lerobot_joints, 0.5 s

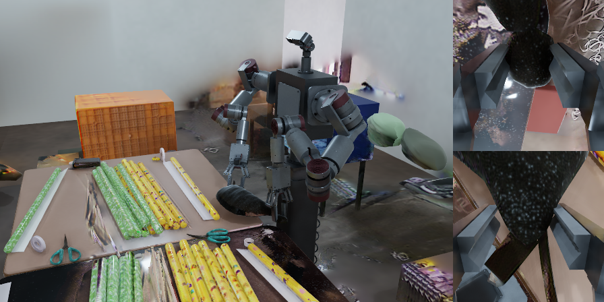R joints 153 -105 -129 -72 29 92 12, 318 89 55, 29 42 -86, 83 -55 1, 44. L joints 34 48 -34 -128 -77 114 -11, 259 407 69, -2 12 -99, -99 -16 0, 33. Camera 936 1678 855, -32 -88 -34, -94 34 0
{"right_j1.pos": 153.3, "right_j2.pos": -104.9, "right_j3.pos": -129.1, "right_j4.pos": -71.7, "right_j5.pos": 29.3, "right_j6.pos": 92.3, "right_j7.pos": 12.4, "right_grip.pos": 53, "left_j1.pos": 33.9, "left_j2.pos": 48.0, "left_j3.pos": -33.6, "left_j4.pos": -128.0, "left_j5.pos": -76.6, "left_j6.pos": 114.0, "left_j7.pos": -11.4, "left_grip.pos": 39}

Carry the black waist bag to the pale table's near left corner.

{"right_j1.pos": 154.7, "right_j2.pos": -108.9, "right_j3.pos": -128.2, "right_j4.pos": -62.3, "right_j5.pos": 28.1, "right_j6.pos": 85.9, "right_j7.pos": 8.1, "right_grip.pos": 27, "left_j1.pos": 41.2, "left_j2.pos": 43.9, "left_j3.pos": -38.4, "left_j4.pos": -129.5, "left_j5.pos": -73.0, "left_j6.pos": 113.3, "left_j7.pos": -7.9, "left_grip.pos": 12}
